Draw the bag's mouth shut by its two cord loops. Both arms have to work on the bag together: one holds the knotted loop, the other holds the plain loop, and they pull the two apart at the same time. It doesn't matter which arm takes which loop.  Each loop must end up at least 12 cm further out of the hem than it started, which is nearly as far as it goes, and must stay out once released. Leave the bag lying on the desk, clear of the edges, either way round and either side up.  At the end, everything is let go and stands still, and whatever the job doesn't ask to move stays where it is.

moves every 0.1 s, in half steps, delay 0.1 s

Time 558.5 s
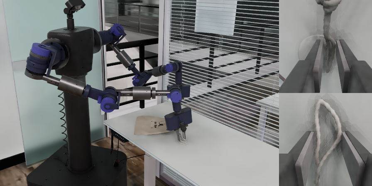C520 R563717640518598508410520462027e462641622 L571715746504600499400504498013e513670804

R504500488499498498490 L505500509500502500490
R504500492 L505500507
R502502493 L505500507500502500490
R502500493500498500490 L503502508
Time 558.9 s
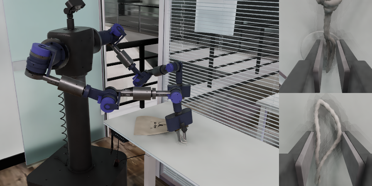C520 R563717638518598509410520460027e462641621 L572715747504600499400504500013e514669806

R502500493 L503500508501500497490
R502500493 L502500506501500497490
R504500492500500500490 L504500505500502500490
R502500493 L505500507
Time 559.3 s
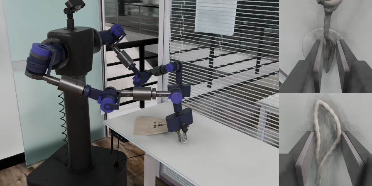C520 R564717637519598509411521459027e463640620 L572715748504600499400504501013e514669807

R502498493500498500490 L503500508
R502500495 L502500506502502499490
R502500493 L502500506
R502498495500500500490 L502500506
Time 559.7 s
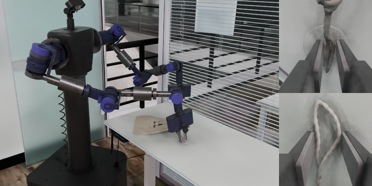C520 R564717636518598509412520457027e463640619 L573715749504600499400504503013e514669807

R502500495 L504500505500502500490
R504500492500500500490 L504500505
R502500493500498500490 L502500506
R502500493 L502500506500502500490
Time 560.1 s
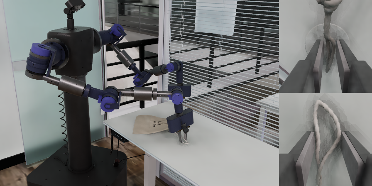C520 R565717635518598510413520456027e463639618 L573715749504600499400505504013e514669808

R502500495 L502500506
L501500504
hold
L501502504
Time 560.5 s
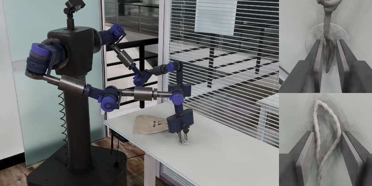C520 R565717635518598510413520456027e464639618 L573715749504600498400504505013e514669808

L501502504
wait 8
R499498498499500498520 L499498504502500499521
R501498496499500498520 L501498504502500499521
R499496498500500500513 L501494502500500500511
R500488500 L499488498
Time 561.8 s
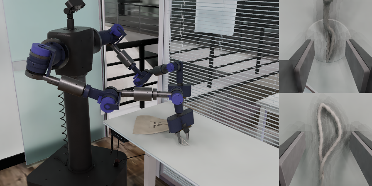C520 R565717634519598509413521456046e463640618 L573715750504600499400504505033e514669809

R498480501 L498480501
R496474501 L498474501
R494470500 L498472501
R493472498 L498472501
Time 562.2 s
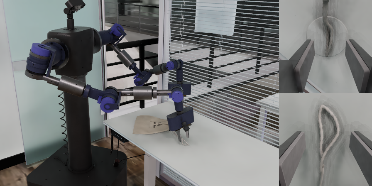C520 R565713633519598509413521456046e463640618 L573711751504600499400504506033e515668808

R494472500 L498470501
R496482501 L498482501
R494484500 L498482501
R491476499 L496476501
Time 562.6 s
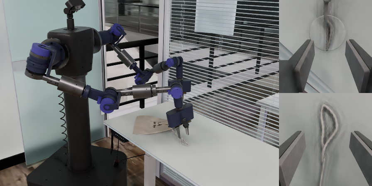C520 R563707633519598509412521456046e462641618 L572706751504600500400504506033e517667808

R489472500 L496472501
R489474500 L494472502
R489474500 L494472502
R487474500 L494474502
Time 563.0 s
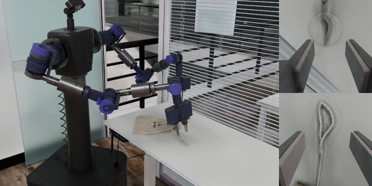C520 R562702632519598509413521456046e462642619 L571701752504600499400504506033e518666807

R492482501 L498484501
R496494501 L500494500
hold
hold
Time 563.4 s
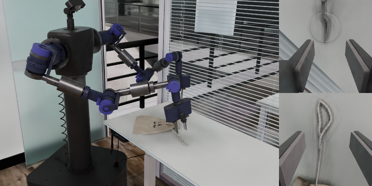C520 R560700632519598509413521456046e461643619 L571698752504600499400504506033e518665807

hold
hold
hold
hold
hold
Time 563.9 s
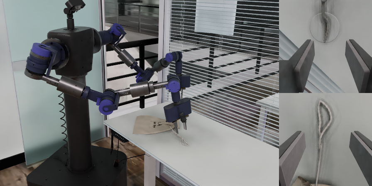C520 R560700632519598509413521456046e461643619 L571698752504600499400504505033e518665807

hold
hold
hold
hold
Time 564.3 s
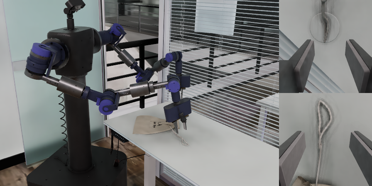C520 R560700632519598509413521456046e461643619 L571698752504600499400504505033e518665807

hold
hold
hold
hold
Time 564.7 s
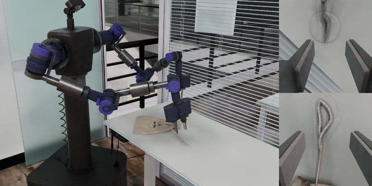C520 R560700632519598509413521456046e461643619 L571698752504600499400504505033e518665807

done
